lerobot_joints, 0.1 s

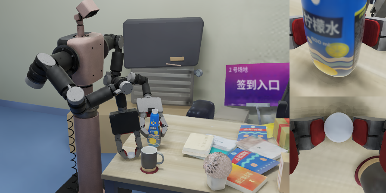R joints -35 72 38 -84 49 100 -69, 384 -217 14, 13 7 -99, 90 40 14, 32. L joints -89 -110 134 -98 -8 53 24, 472 -85 91, 42 -77 -47, -88 -48 0, 53. Camera 993 -1679 931, -32 88 -34, 94 34 0
{"right_j1.pos": -35.2, "right_j2.pos": 71.8, "right_j3.pos": 38.4, "right_j4.pos": -83.8, "right_j5.pos": 49.3, "right_j6.pos": 100.2, "right_j7.pos": -68.6, "right_grip.pos": 30, "left_j1.pos": -88.5, "left_j2.pos": -109.7, "left_j3.pos": 133.8, "left_j4.pos": -97.8, "left_j5.pos": -8.2, "left_j6.pos": 52.8, "left_j7.pos": 24.2, "left_grip.pos": 50}

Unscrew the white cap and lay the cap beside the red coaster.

{"right_j1.pos": -35.2, "right_j2.pos": 72.1, "right_j3.pos": 38.3, "right_j4.pos": -83.3, "right_j5.pos": 49.1, "right_j6.pos": 100.0, "right_j7.pos": -69.1, "right_grip.pos": 29, "left_j1.pos": -88.5, "left_j2.pos": -109.7, "left_j3.pos": 133.8, "left_j4.pos": -97.8, "left_j5.pos": -8.2, "left_j6.pos": 52.8, "left_j7.pos": 24.2, "left_grip.pos": 4}
